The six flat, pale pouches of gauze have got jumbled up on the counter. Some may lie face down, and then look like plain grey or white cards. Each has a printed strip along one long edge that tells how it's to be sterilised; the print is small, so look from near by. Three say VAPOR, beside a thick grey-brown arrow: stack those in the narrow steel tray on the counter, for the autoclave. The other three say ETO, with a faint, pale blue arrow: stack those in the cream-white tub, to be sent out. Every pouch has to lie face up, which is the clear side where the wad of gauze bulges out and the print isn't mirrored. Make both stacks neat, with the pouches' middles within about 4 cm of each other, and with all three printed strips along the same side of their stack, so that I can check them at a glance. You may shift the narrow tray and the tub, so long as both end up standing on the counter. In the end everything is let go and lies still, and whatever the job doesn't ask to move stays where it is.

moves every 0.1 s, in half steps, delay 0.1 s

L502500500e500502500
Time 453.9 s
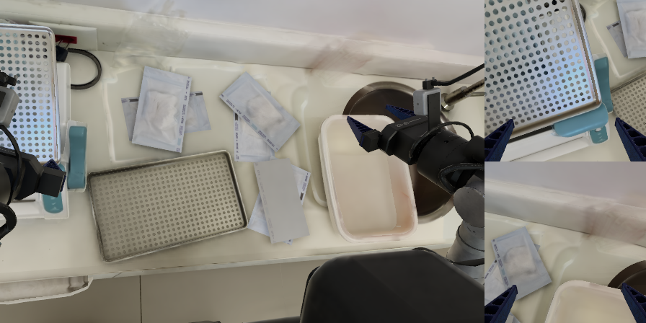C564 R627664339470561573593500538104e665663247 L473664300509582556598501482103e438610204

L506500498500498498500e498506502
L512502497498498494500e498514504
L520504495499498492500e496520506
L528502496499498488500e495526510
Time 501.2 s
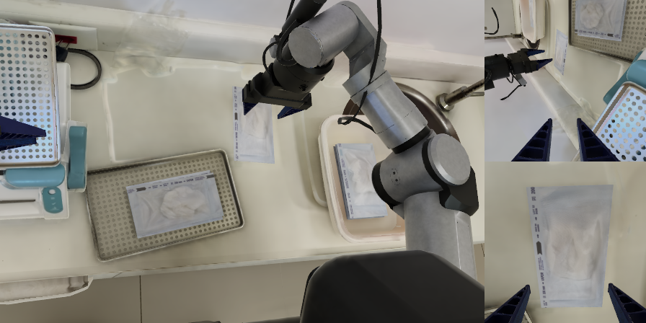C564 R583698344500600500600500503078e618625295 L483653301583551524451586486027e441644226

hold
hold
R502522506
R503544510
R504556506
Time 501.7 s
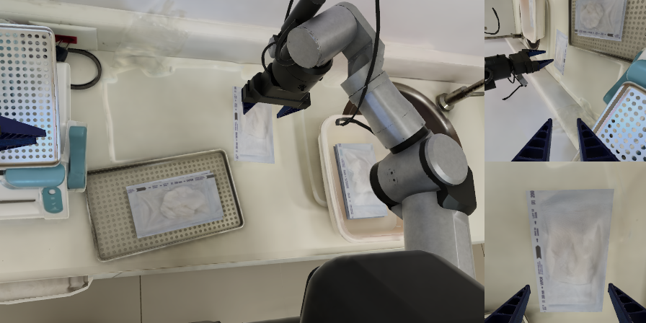C564 R583701345500600500600500504078e617626295 L483653301583551524451586486027e441644226

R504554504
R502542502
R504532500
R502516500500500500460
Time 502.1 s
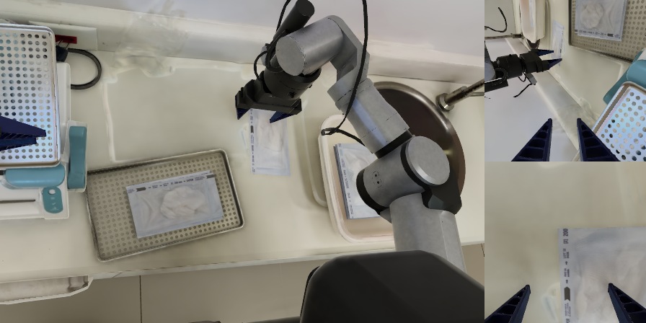C564 R583710346500600500600500504078e614630295 L483653301583551524451586486027e441644226

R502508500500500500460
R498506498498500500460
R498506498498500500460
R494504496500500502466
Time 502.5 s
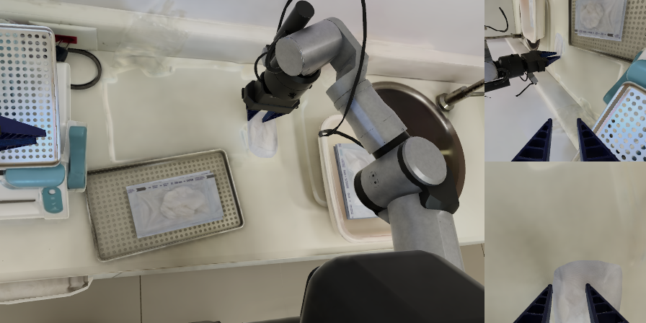C564 R584711346501600500600499503026e613631294 L483653301583551524451586486027e441644226

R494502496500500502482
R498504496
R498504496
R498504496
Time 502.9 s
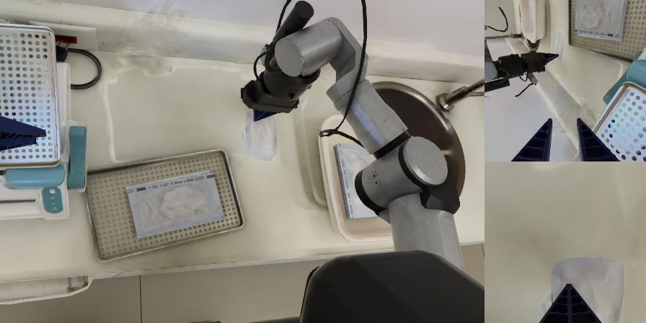C564 R584711346500600500600499503000e614630295 L483653301583551524451586486027e441644226

R498504496
R498504496
R498504496
R498504496
R498504496
R498504496
R498504496
R498504496
R498486496
R498468496
R498446498498500500540
R496434500500500500540
R496454496500500502540
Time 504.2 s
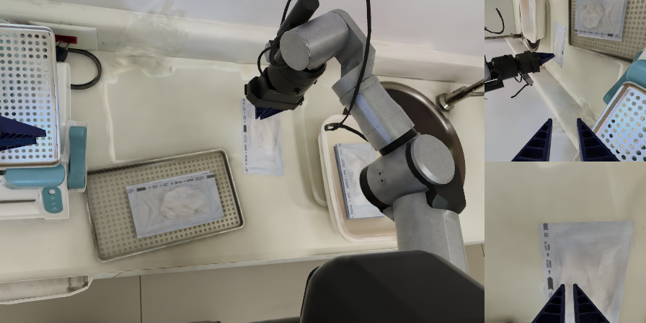C564 R584704345501600499600499503020e615628295 L483653301583551524451586486027e441644226

R497478490500500502540
R499494490500500500536
R498500494500498500521
R500500498498500500507
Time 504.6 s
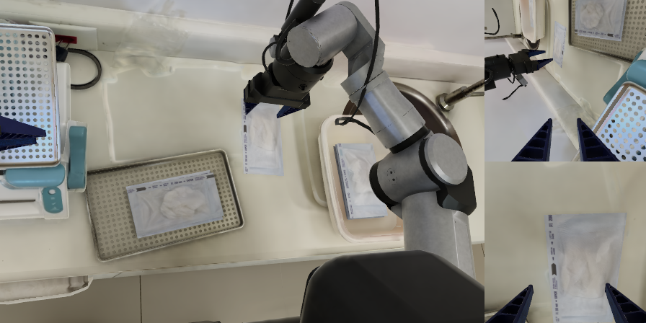C564 R583699344501600500600499504075e617625295 L483653301583551524451586486027e441644226

hold
hold
hold
hold
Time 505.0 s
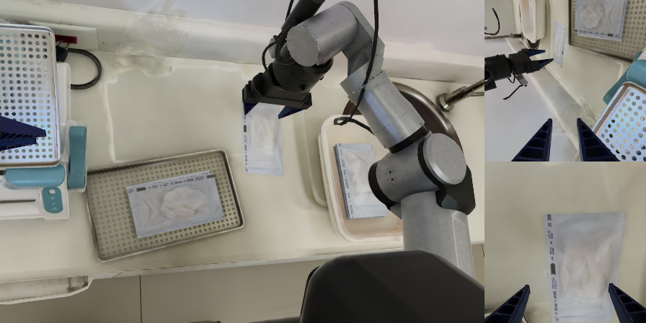C564 R584699344501600499600499503079e618626295 L483653301583551524451586486027e441644226

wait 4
R511518487
R524538476502500502500
R528552472
R524552476
R513544487
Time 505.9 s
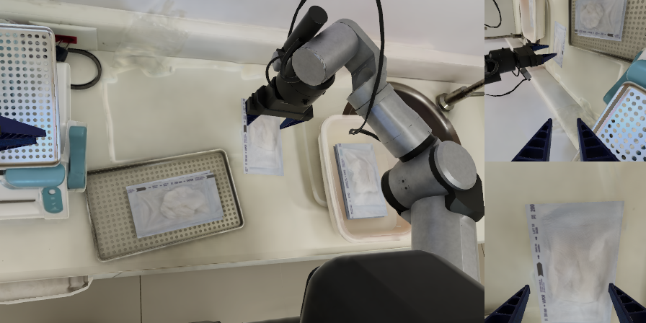C564 R587706340500600500600500503079e626629294 L483653301583551524451586486027e441644226

R508536495
R502520498500498500460
R504510498500498500460
R504504500500500500460
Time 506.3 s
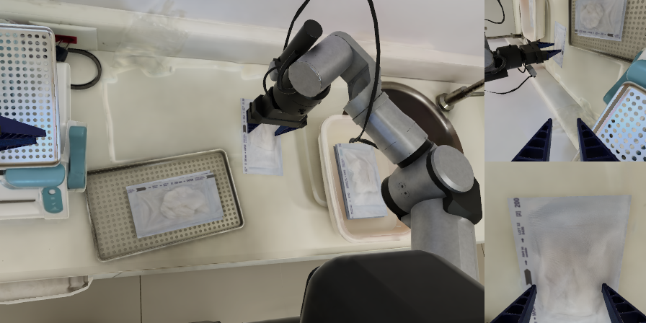C564 R588711339499600500600501504062e627632293 L483653301583551524451586486027e441644226

R504504500500500500460
R504504500500500500460
R502504500500500498460
hold
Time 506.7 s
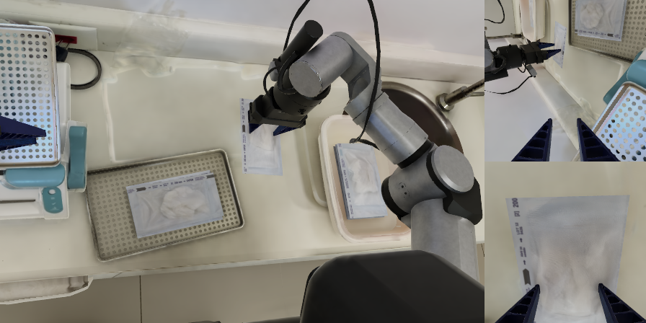C564 R588711339499600500600501504059e628632293 L483653301583551524451586486027e441644226

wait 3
R500476498
R498450496
R472430476500510502490
R447426456500522502490
R428446437502542500490
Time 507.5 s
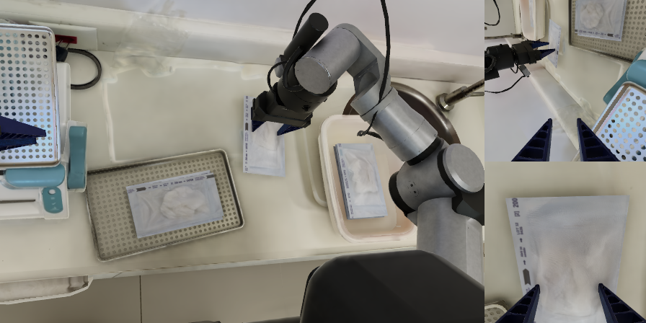C564 R586702335500600499600500496059e629628293 L483653301583551524451586486027e441644226

R423468429502562500490
R419486420500576500490
R417494420500584500490e484494505
R415498418500588500490e476492504
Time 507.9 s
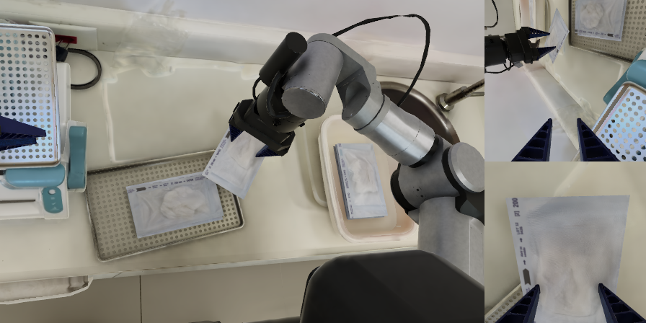C564 R571696321500600499586500448059e628627294 L483653301583551524451586486027e441644226

R412498414500594500490
R408504412500582500490
R406510409502572500490
R417522420502544500490
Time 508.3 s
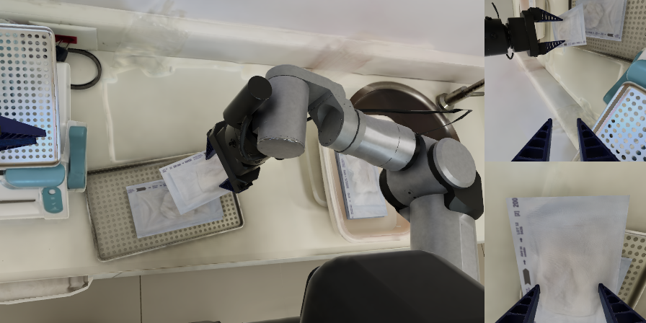C564 R555697306500600499541499409059e622627295 L483653301583551524451586486027e441644226

R434532437500518500490
R464538467
R485538487
R498524498500500498516e496502500
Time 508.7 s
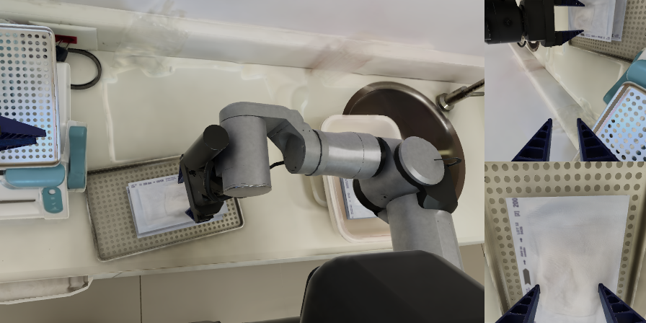C564 R544703296500600500528500404059e612631294 L483653301583551524451586486027e441644226

R498506498500500500516
R500498502502500500513
hold
hold
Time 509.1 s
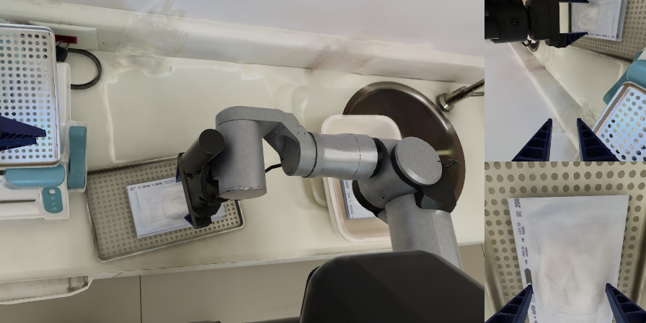C564 R543705295500600499527499404073e612631294 L483653301583551524451586486027e441644226

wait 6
R502472500
R506446500
R516404505
R528378504
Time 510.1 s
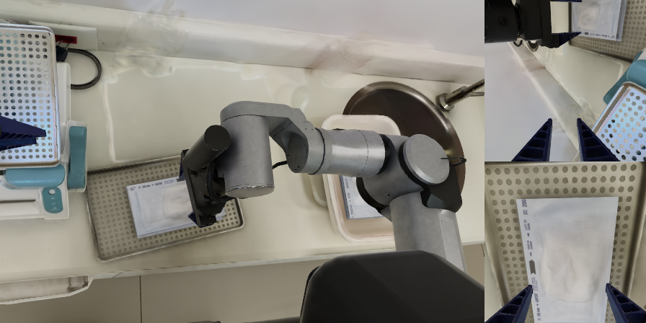C564 R545697295501600499528499404073e613627295 L483653301583551524451586486027e441644226

R532378508
R532396506
R526424504e526432494
R520446503e525436492
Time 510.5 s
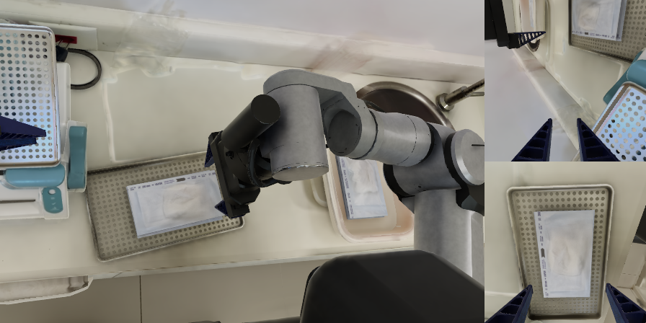C564 R551675296500600499528499404073e618615295 L483653301583551524451586486027e441644226

R512474505
R504492500
hold
hold
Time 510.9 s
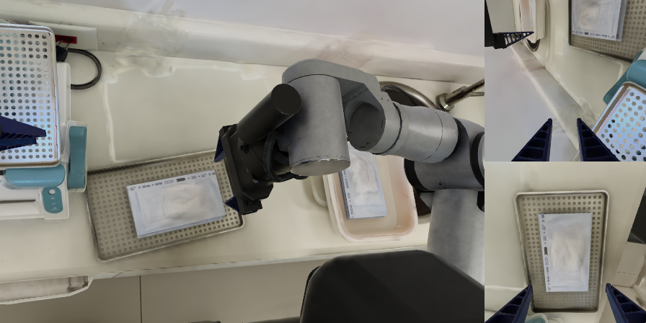C564 R553670297500600500528500404073e621608294 L483653301583551524451586486027e441644226

hold
hold
hold
hold
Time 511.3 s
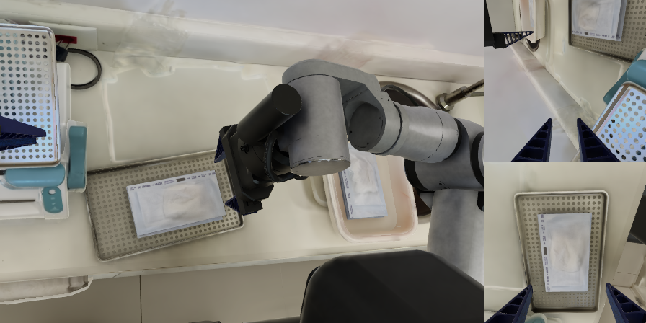C564 R553670296500600500528500404073e621608294 L483653301583551524451586486027e441644226

hold
hold
hold
hold
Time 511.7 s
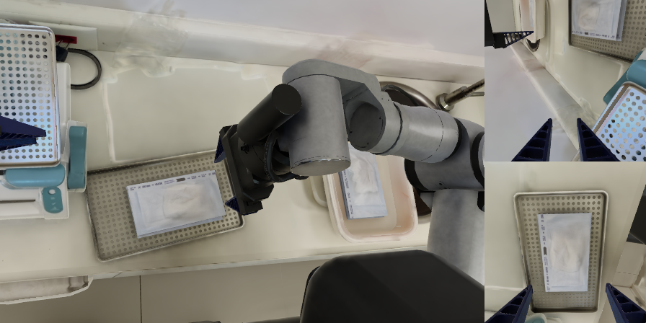C564 R553670296500600500528500404073e621608294 L483653301583551524451586486027e441644226

hold
hold
hold
hold
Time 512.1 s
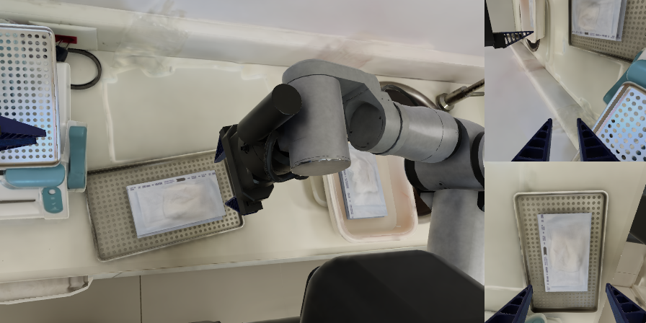C564 R553670296500600500528500404073e621608294 L483653301583551524451586486027e441644226

done
